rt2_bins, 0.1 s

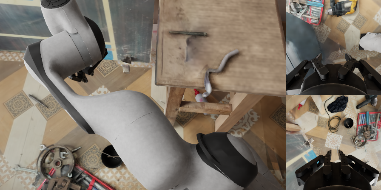R 576 -501 354, 0 4 -100, 33 94 4, 26. L 335 271 327, 4 2 -100, -100 5 -3, 85. Camera 301 -171 1057, 9 -39 -92, -98 -22 0

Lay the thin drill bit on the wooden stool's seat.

0 140 130 107 127 128 129 177 128 128 128 128 128 128 0
